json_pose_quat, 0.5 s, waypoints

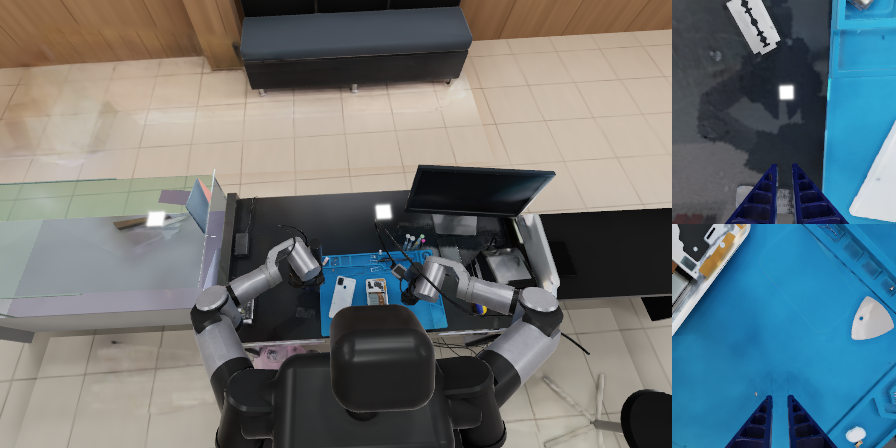R 316 -242 38, 12 5 -99, 66 -75 4, 13. L 360 132 50, 0 -1 -100, -2 -100 1, 13. Camera 30 36 1225, 45 -1 -89, -5 -100 -1
{"right": {"position": [0.316, -0.242, 0.038], "rotation": [0.002, -0.934, -0.352, -0.066], "gripper": 0.013}, "left": {"position": [0.360, 0.132, 0.050], "rotation": [0.003, 1.000, -0.008, 0.001], "gripper": 0.013}}

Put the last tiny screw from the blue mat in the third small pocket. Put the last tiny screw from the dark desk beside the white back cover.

{"right": {"position": [0.295, -0.237, 0.017], "rotation": [0.000, -0.907, -0.422, -0.004]}, "left": {"position": [0.412, 0.260, 0.040], "rotation": [0.001, 1.000, -0.001, 0.002]}}
